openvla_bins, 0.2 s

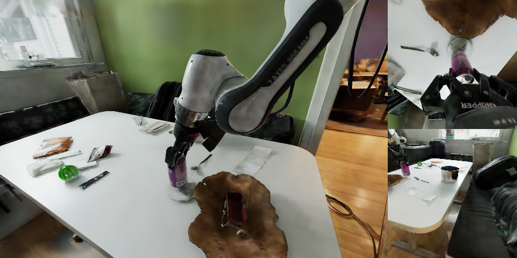R -54 109 541, -25 80 54, -46 39 -80, 65. Camera 447, -3 -90 -43

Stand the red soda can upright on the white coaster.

129 129 126 127 128 128 186
